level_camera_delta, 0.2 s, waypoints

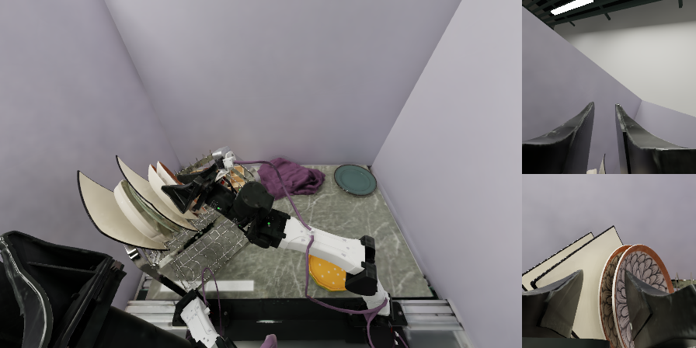R -211 356 302, -81 -42 40, 26 35 90, 54. L -222 162 54, -59 -78 23, 74 -40 54, 28. Camera 880, -2 74 67, 100 3 0

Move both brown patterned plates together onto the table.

R483529501498499495499 L498501502499500499501
